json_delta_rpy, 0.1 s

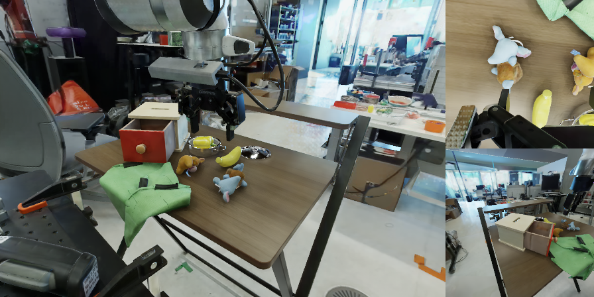R 603 40 118, 11 1 -99, -26 97 -2, 88. Camera 239 -348 323, 66 64 -40, 71 -71 3

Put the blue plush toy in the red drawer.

{"arm": {"position": {"x": 5.2, "y": -6.8, "z": -0.7}, "rotation": {"roll": -0.5, "pitch": 0.4, "yaw": -1.2}, "grip": 1.00}}
